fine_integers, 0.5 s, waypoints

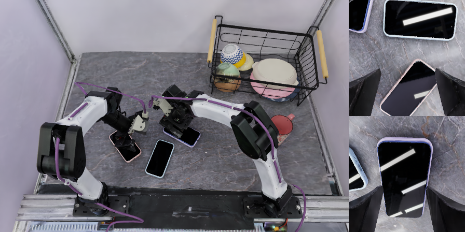R 308 23 35, 16 29 -94, 86 -50 -1, 68. L 239 185 88, -18 -64 -75, -97 25 1, 85. Camera -168 12 973, 50 3 -87, 1 -100 -3
30843,2251,3496,-25449,-14569,-4336,6827,23896,18475,8769,15321,-19732,5687,8467

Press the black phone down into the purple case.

30721,1967,3973,-25238,-14634,-4727,3678,23878,18466,8770,15323,-19719,5673,8480
